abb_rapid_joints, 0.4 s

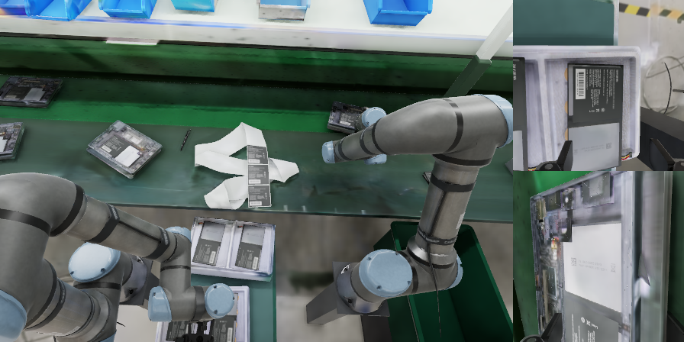R joints -80 -121 -119 5 74 111, 668 -474 33, 59 -17 -79, -76 22 -61, 87. L joints -172 -97 -148 -50 93 -264, -92 171 -55, -1 41 -91, -3 91 41, 70. Camera -193 -28 975, 54 0 -84, 4 -100 3
T_ROB_R: MoveAbsJ [-79.7,-120.6,-119.4,5.0,74.3,110.9], vmax, fine, tool0;
T_ROB_R: g_MoveTo 87.3;
T_ROB_L: MoveAbsJ [-171.7,-96.6,-148.0,-49.6,92.7,-264.4], vmax, fine, tool0;
T_ROB_L: g_MoveTo 69.8;

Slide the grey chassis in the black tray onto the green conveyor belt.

T_ROB_R: MoveAbsJ [-82.4,-125.6,-109.3,0.5,75.9,108.7], vmax, fine, tool0;
T_ROB_R: g_MoveTo 87.6;
T_ROB_L: g_MoveTo 70.4;
